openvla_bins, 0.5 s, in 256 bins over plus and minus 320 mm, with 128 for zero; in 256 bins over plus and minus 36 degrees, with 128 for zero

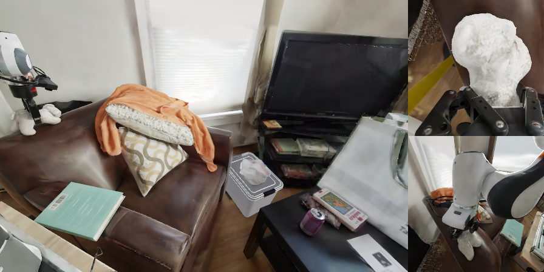R -766 -75 754, -17 83 53, 76 45 -46, 64. Camera 752, 5 -85 -52

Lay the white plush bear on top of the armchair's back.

128 128 128 128 128 128 255
